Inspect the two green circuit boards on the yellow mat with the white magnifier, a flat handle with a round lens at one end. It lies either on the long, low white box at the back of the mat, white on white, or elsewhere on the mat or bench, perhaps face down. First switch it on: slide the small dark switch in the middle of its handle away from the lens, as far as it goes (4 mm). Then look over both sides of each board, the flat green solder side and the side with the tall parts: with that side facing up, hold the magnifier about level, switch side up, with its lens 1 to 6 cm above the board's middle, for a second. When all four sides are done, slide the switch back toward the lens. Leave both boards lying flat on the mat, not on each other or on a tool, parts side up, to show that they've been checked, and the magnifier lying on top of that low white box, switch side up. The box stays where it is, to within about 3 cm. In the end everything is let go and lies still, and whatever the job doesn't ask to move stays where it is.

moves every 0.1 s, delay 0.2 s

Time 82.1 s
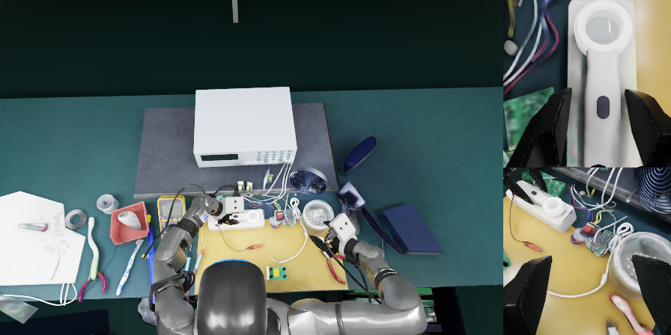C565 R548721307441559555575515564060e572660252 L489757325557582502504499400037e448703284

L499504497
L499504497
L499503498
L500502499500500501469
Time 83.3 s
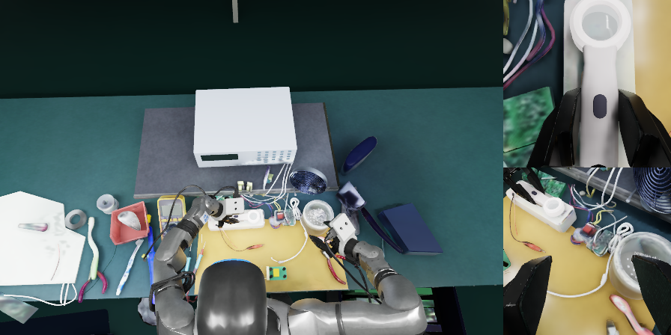C565 R548721307441559555575515564060e572660252 L489758324556583501504499400026e447703284

L499495500
L499489500
L499481495499503500490
L501475491500506499490
L500478481501512498490
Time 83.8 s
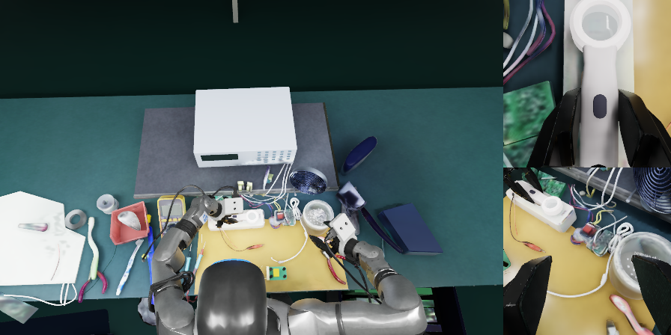C565 R548721307441559555575515564060e572660252 L487756324554584501504498400026e445702284

L498484472501517497490
L496492463500522497490
L495497460500524497490
L499497473501517498490
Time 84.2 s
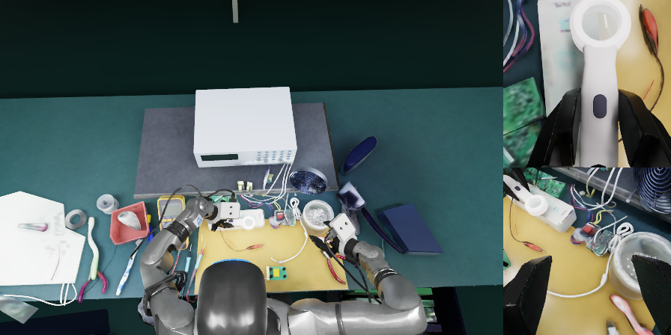C565 R548721307441559555575515564060e572660252 L484752315554584491488497401026e439700281

L498498473501517498490
L496500471501517498490
L495500473501516498490
L498501477501514499490
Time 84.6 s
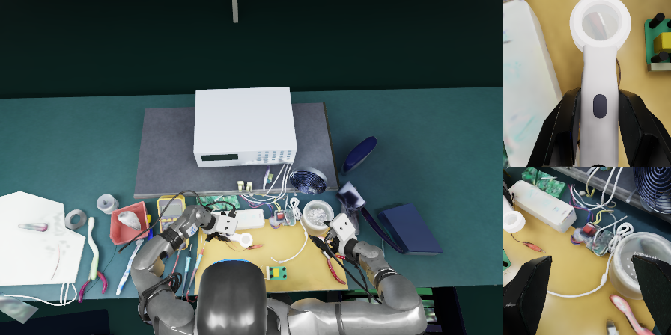C565 R548721307441559555575515564060e572660252 L482753304552583480468497405026e434701278

L498502480501512499490
L497503482501510499490
L497502485501509499490
L499501488501508499490
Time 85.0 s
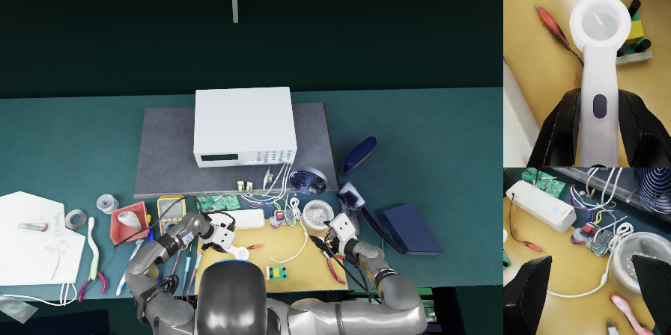C565 R548721307441559555575515564060e572660252 L480755297548583473455497411026e431701275

L500499492501505499490
L500500493500504499490
L500500494500503499490
L500501494500503499490
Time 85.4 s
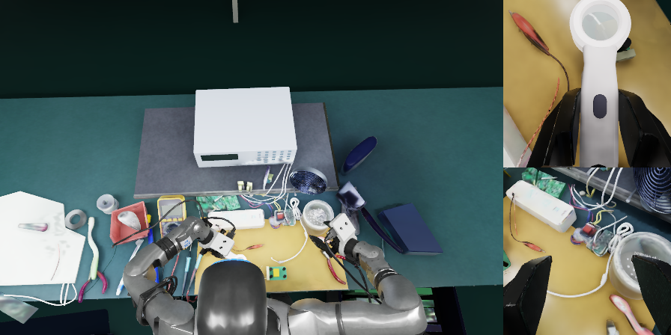C565 R548721307441559555575515564060e572660252 L479756293547583470449497414026e430701274

L499501494500503499490
L499501494500504499490
L499500494501504499490
L500499496
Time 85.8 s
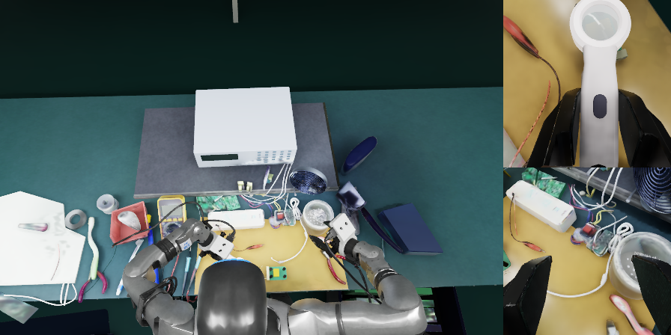C565 R548721307441559555575515564060e572660252 L479757291546583468446497416026e430702274

L501498498
L502498499
L501498500
L502497500
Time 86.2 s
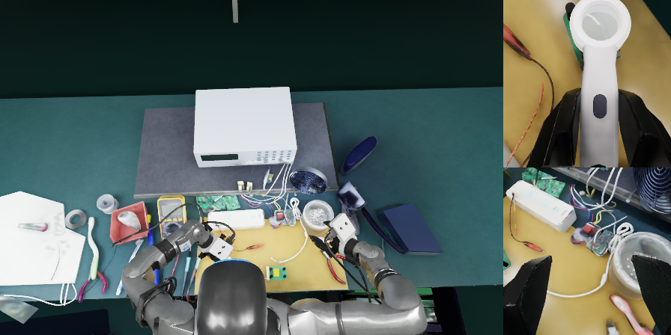C565 R548721307441559555575515564060e572660252 L478758290545583467445497417026e430702273

L502497500
L501498500
L501498500
hold
hold
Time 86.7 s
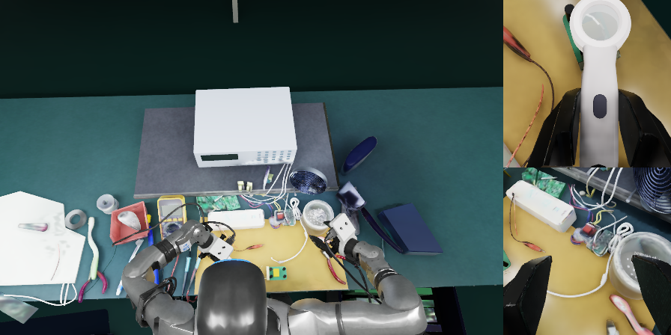C565 R548721307441559555575515564060e572660252 L478757290545583468444498417026e430702273

hold
hold
hold
hold
hold
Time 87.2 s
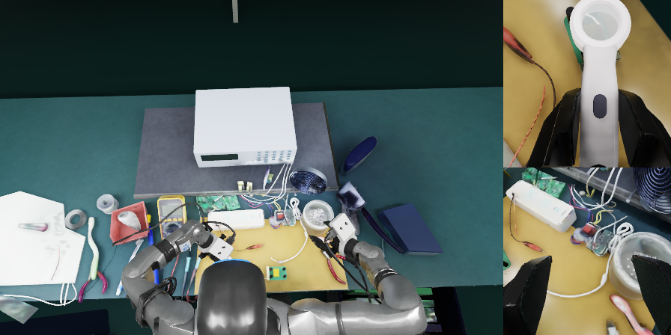C565 R548721307441559555575515564060e572660252 L479757290545583468444498417026e429701273

hold
hold
hold
hold
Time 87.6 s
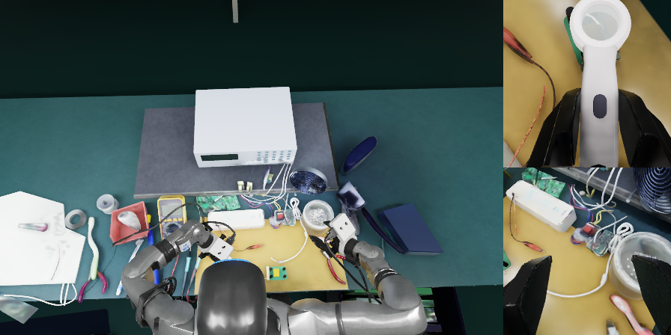C565 R548721307441559555575515564060e572660252 L479757290545583467444498417026e429701273

hold
hold
hold
hold
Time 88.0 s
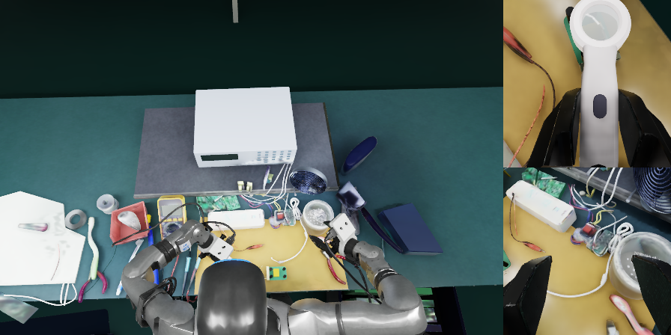C565 R548721307441559555575515564060e572660252 L479757290545583467444498417026e429701273

L506497501
L511494501
L524491500
L535489500500501499490
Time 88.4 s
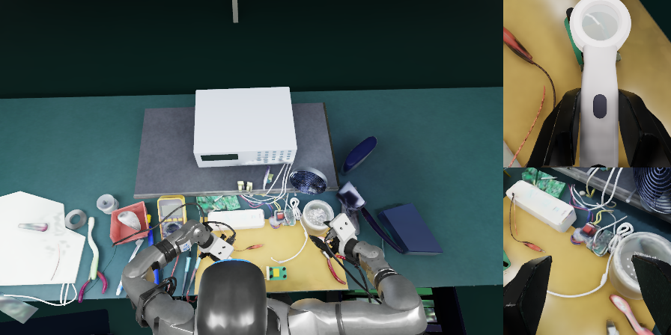C565 R548721307441559555575515564060e572660252 L480756290545583467445498417026e431702274

L528492500
L527497499
L530500498
L532500497
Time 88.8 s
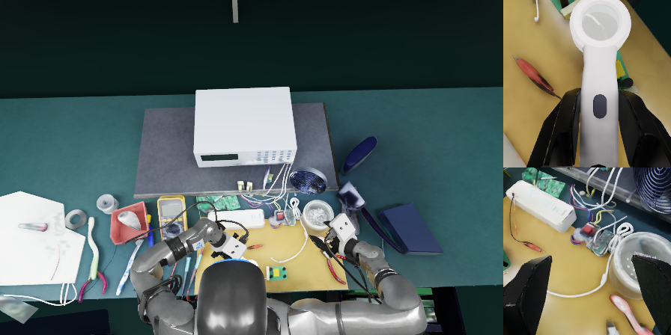C565 R548721307441559555575515564060e572660252 L490754290546582467444497417026e436703277

L524503498
L519505499
L517505499
L514505501
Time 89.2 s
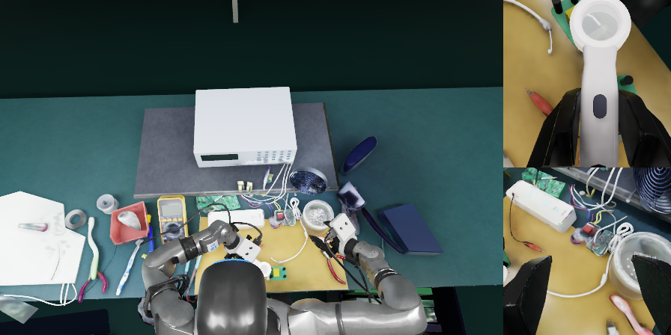C565 R548721307441559555575515564060e572660252 L501754287547581465444497418026e442706280

L512504501
L509503501
L507503501502499501490
L506503501
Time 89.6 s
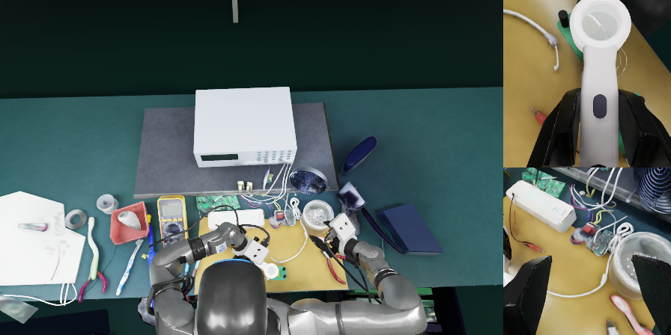C565 R548721307441559555575515564060e572660252 L505755287546582466444497417026e445707281

L507503501
L507503500
L506504500
L505503500
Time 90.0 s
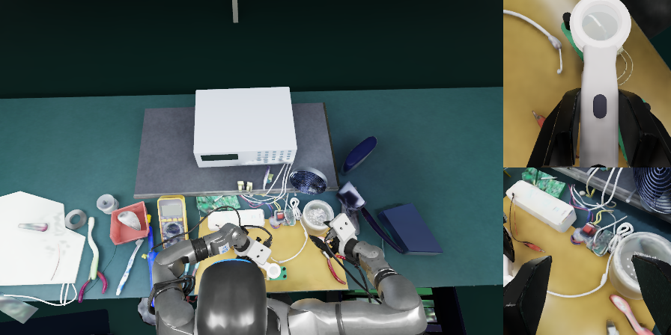C565 R548721307441559555575515564060e572660252 L507756287546582467445497416026e447708281

L503502500
L502501500
hold
hold
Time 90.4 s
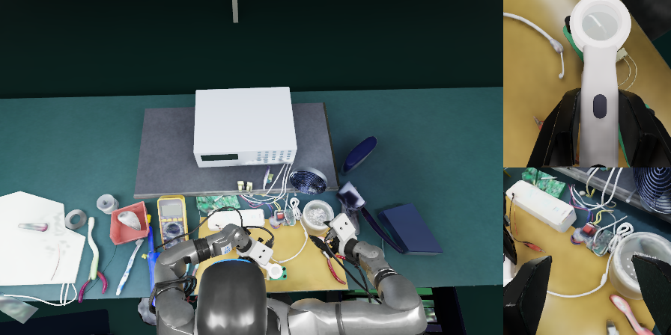C565 R548721307441559555575515564060e572660252 L508757287546582467446497416026e448708281

hold
hold
hold
hold
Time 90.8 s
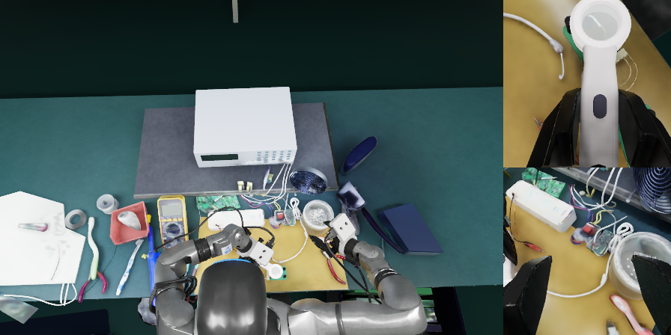C565 R548721307441559555575515564060e572660252 L508757287546583467445497416026e448708281

hold
hold
hold
hold
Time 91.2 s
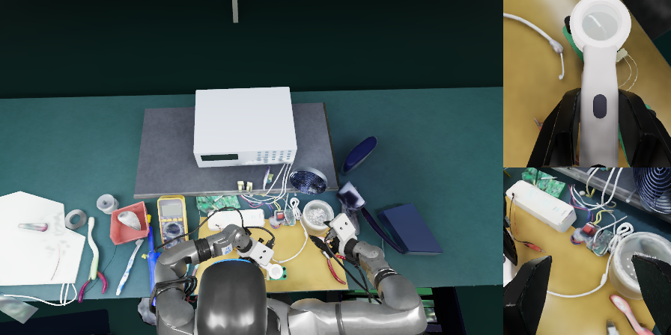C565 R548721307441559555575515564060e572660252 L508757287546583467445498416026e448708281

hold
hold
hold
hold
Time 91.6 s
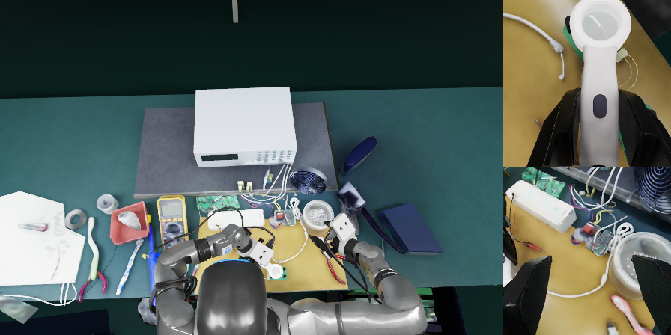C565 R548721307441559555575515564060e572660252 L508757287546583468445498416026e448708281

hold
hold
hold
L497496507500498500490
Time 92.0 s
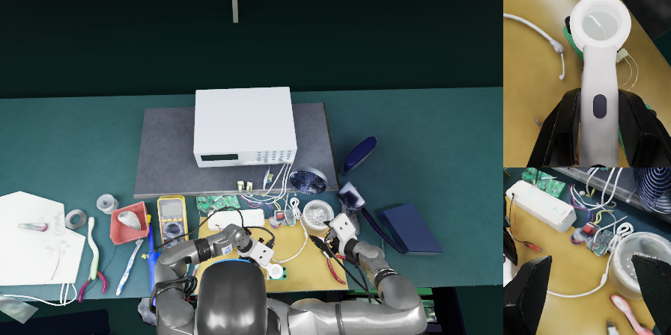C565 R548721307441559555575515564060e572660252 L508757287546583468445498416026e448708281

L495492513500495500490
L491487523499491499490
L487485531499486500490
L489487528499488499490
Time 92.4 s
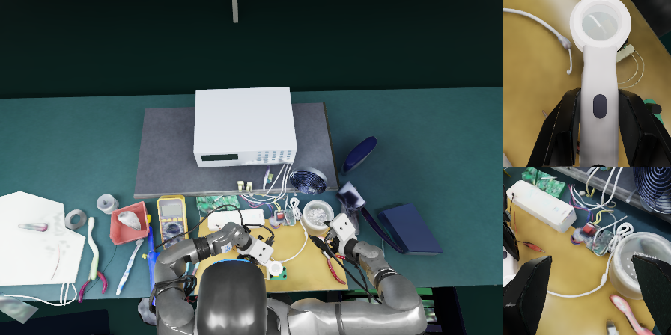C565 R548721307441559555575515564060e572660252 L507755291547583471449499414026e447707282

L488490529499486499490
L484493532499484499490
L486495529499486499490
L485497530499485499490
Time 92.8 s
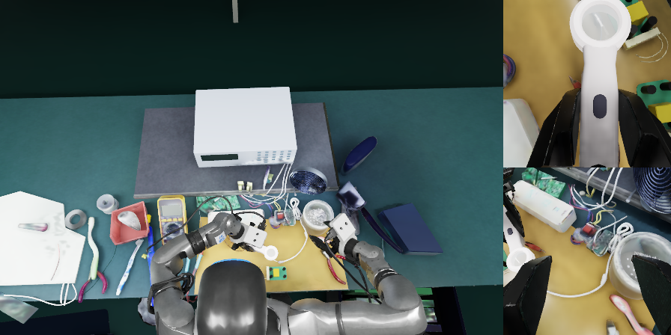C565 R548721307441559555575515564060e572660252 L502752301551583479464498407026e445705282

L483498534500483499490
L486498527500486499490
L485498528500486499490
L485498528500486499490
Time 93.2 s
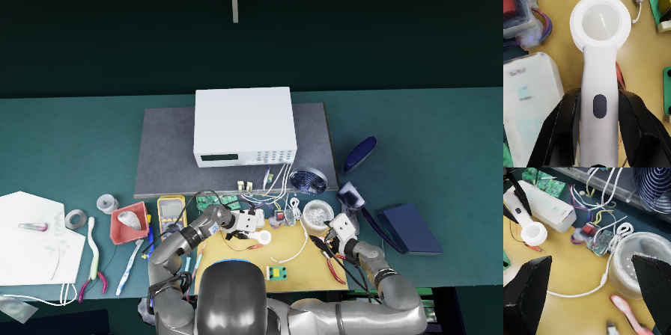C565 R548721307441559555575515564060e572660252 L497752311554583487481497402026e444704283

L485498528501486499490
L488500523500488499490
L490501519500490499490
L492502516500492499490
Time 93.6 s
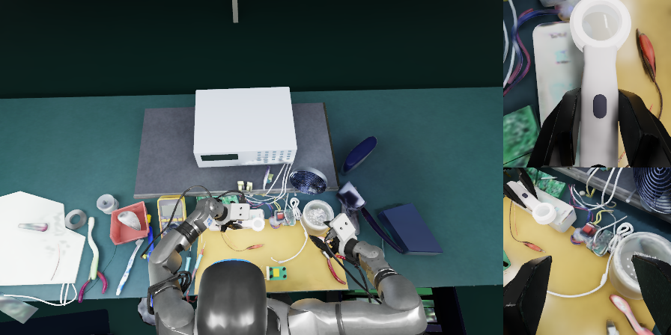C565 R548721307441559555575515564060e572660252 L492753319555584496496498400026e445703283

L494500512501494499490
L496502508501496499490
L497503506
L498505504
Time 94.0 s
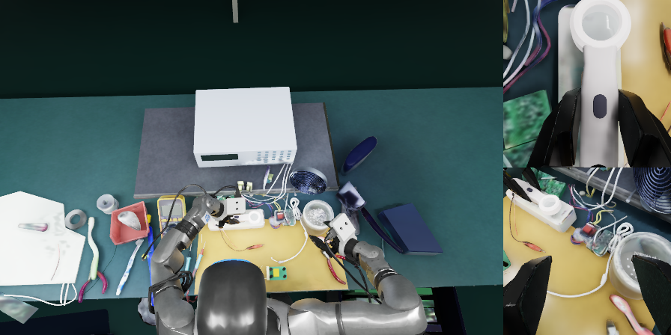C565 R548721307441559555575515564060e572660252 L490754323555583500504498400026e446703284

L498505503
L498505502
L498506501
L498505500
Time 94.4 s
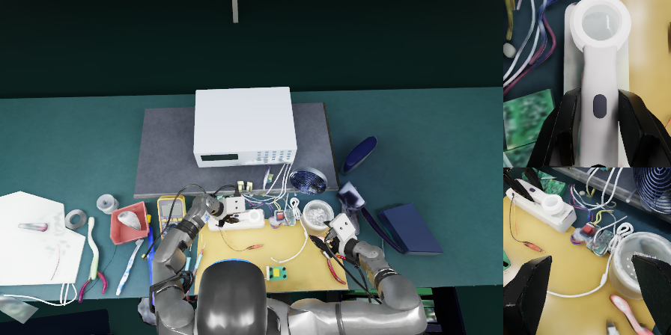C565 R548721307441559555575515564060e572660252 L490755324556583501505498400026e447704284

L498505500
L498504500
L498503500
L498502500
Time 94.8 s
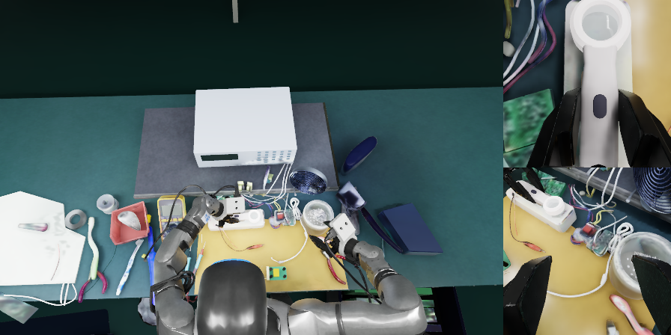C565 R548721307441559555575515564060e572660252 L490756324556583501505498400026e448704284

L498502499
L498501499
hold
hold
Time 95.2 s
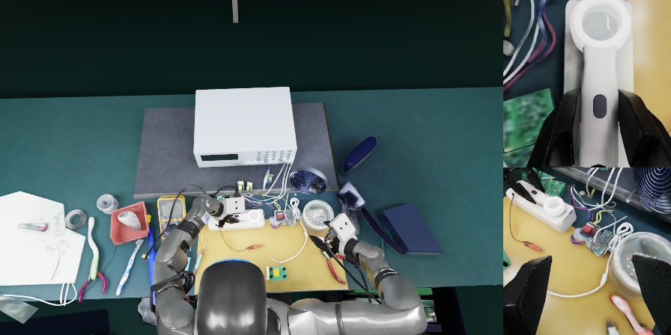C565 R548721307441559555575515564060e572660252 L490757324556583501505498400026e448704284

hold
hold
L500500500500500500523
L500500500500499500523
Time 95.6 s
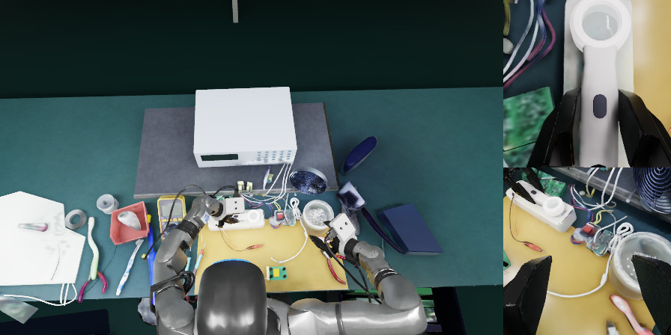C565 R548721307441559555575515564060e572660252 L489757324556583501505498400026e448704284

L500500500500499500519
hold
hold
hold
